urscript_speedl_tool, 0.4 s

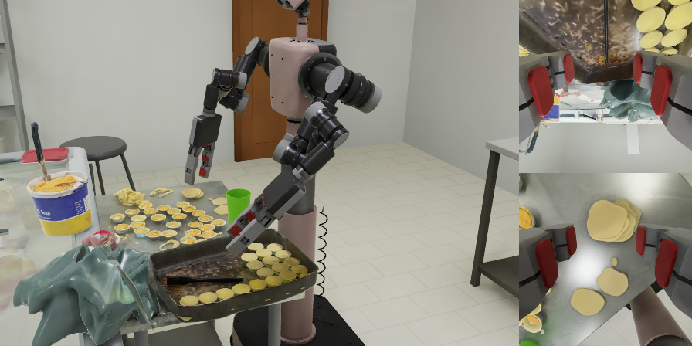R -249 758 2013, -21 98 3, 48 8 87, 85. L -77 708 1377, -69 72 -2, 3 0 -100, 85. Base. Camera 845, 0 34 94, 100 0 0

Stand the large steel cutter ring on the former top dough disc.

speedl(in_tool([0.057, -0.001, 0.004, 0.04, 0.16, -0.32]), a=5) # right
rq_move(51) # right
speedl(in_tool([0.000, 0.000, 0.000, 0.00, 0.00, 0.00]), a=5) # left
rq_move(49) # left
set_base([0.000, 0.000, 0.000])
